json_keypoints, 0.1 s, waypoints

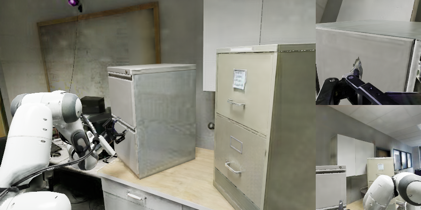R 676 248 370, 80 -36 48, 44 -20 -88, 84. Camera -179 -560 753, 81 54 -24, 55 -84 -4
{"arm": {"points": [579.8, 291.1, 312.3, 653.0, 258.4, 415.6, 698.7, 238.1, 324.6]}}

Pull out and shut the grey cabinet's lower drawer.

{"arm": {"points": [592.1, 303.7, 301.9, 663.8, 273.2, 406.8, 711.2, 252.2, 317.1]}}
